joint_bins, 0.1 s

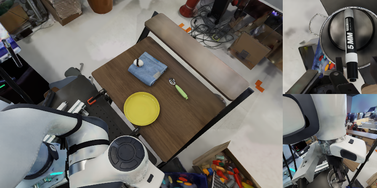R joints -33 -8 -17 -166 -27 161 1, 227 -264 123, -6 -11 -99, 45 89 -12, 37. Camera 245 -275 821, 27 33 -91, 77 -64 0

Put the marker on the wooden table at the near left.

127 139 128 130 123 137 133 112
